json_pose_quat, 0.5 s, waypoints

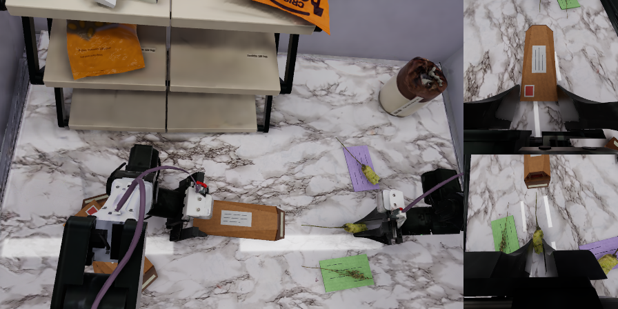R 282 -209 43, 6 84 -54, 99 -11 -7, 19. L 315 139 18, -9 -91 -40, -99 10 0, 80. Camera 144 210 858, 35 -15 -92, -3 -99 15
{"right": {"position": [0.282, -0.209, 0.043], "rotation": [0.341, -0.665, -0.572, -0.338], "gripper": 0.019}, "left": {"position": [0.315, 0.139, 0.018], "rotation": [0.406, 0.562, -0.621, 0.366], "gripper": 0.080}}

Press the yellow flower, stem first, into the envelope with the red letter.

{"right": {"position": [0.287, -0.196, 0.037], "rotation": [0.336, -0.636, -0.585, -0.374], "gripper": 0.017}, "left": {"position": [0.321, 0.138, 0.018], "rotation": [0.396, 0.560, -0.628, 0.368], "gripper": 0.067}}
